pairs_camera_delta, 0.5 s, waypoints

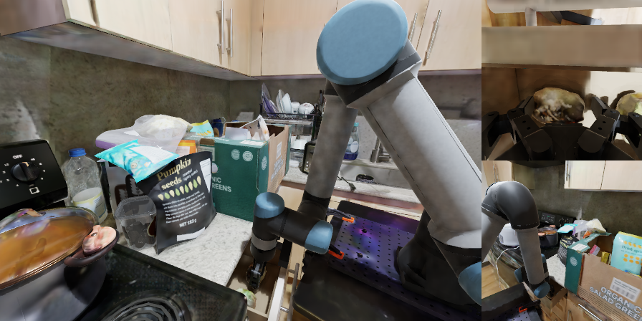R 61 366 627, -4 89 46, -37 41 -83, 82. Camera 885, 1 -95 -31

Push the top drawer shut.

position x=+1 y=-29 z=-16 rotation rx=-2.6 ry=-0.4 rz=+1.1 grip=+1
